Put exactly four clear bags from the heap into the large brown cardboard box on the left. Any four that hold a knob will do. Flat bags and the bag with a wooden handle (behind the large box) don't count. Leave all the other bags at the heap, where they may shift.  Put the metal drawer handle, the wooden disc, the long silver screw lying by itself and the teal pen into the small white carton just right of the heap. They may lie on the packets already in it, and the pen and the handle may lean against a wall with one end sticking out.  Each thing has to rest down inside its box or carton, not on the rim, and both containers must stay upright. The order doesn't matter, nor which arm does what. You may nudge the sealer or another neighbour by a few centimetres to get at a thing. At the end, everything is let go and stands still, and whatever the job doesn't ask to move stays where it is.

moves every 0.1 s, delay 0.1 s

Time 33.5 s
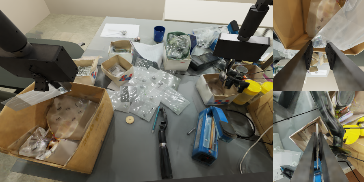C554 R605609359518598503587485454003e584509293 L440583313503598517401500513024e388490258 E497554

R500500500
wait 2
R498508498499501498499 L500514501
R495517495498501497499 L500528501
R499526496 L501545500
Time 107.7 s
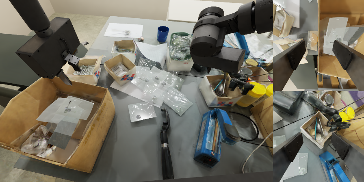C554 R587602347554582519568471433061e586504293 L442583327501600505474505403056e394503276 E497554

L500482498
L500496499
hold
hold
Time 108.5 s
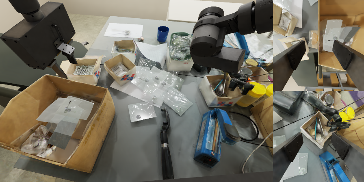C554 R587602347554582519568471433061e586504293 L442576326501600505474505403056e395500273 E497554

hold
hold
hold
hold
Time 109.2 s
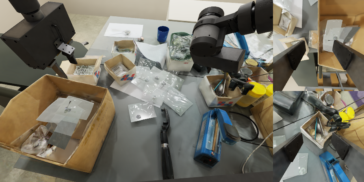C554 R587602347554582519568471433061e586504293 L442576326501600505474505403056e395500273 E497554

done
